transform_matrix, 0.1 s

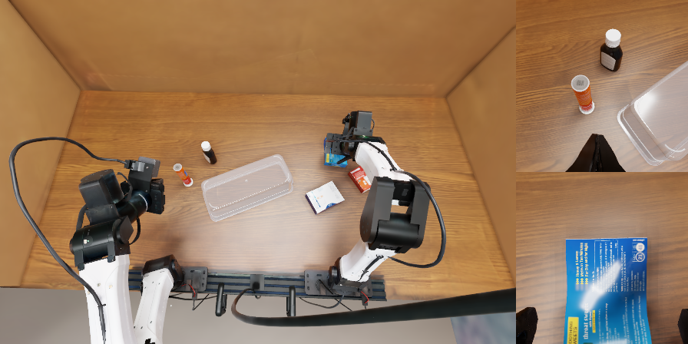R 449 -293 91, 52 -5 -85, -9 -100 0, 89. L 228 254 259, 72 -14 -68, -19 -98 0, 0. Camera -8 -21 874, 41 3 -91, 3 -100 -2
right matrix: 0.851 -0.093 0.517 0.449 -0.080 -0.996 -0.047 -0.293 0.519 -0.001 -0.855 0.091; gripper: 0.089
left matrix: 0.666 -0.188 0.722 0.228 -0.125 -0.982 -0.140 0.254 0.736 0.003 -0.677 0.259; gripper: 0.000

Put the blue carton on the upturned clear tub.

right matrix: 0.820 -0.102 0.563 0.476 -0.087 -0.995 -0.053 -0.294 0.566 -0.005 -0.825 0.096
